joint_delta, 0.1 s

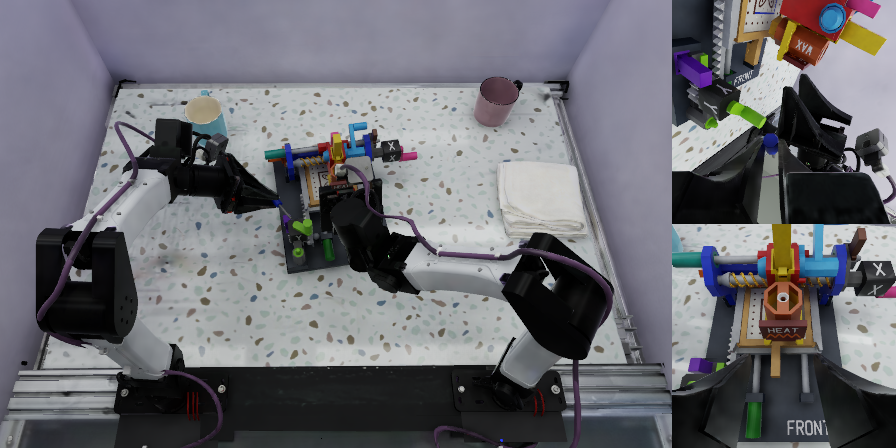R joints 55 94 49 21 43 17, 334 -10 137, 94 17 -29, 17 -99 -1, 60. L joints -4 92 61 -28 54 -51, 318 128 162, 24 -83 -51, 38 -40 83, 12. Camera -168 10 949, 48 0 -88, -1 -100 0

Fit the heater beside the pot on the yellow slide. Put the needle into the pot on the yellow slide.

R491395427411441568501 L510462514481460592488
